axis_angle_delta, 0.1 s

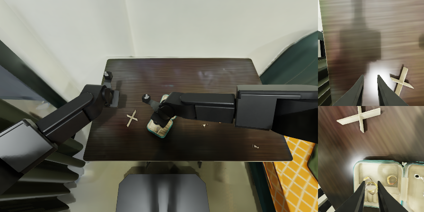R 474 31 61, 3 33 -94, 84 -52 -15, 20. L 558 230 88, 37 -3 -93, -8 -100 0, 21. Base. Camera 221 24 637, 50 0 -87, 0 -100 0

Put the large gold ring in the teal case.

right position: 0.0 0.2 -0.4; rotation: 1.00 0.06 0.01 0.1; gripper: 1.5
left position: 0.0 0.0 0.0; gripper: 2.2
base: 0.0 0.0 0.0
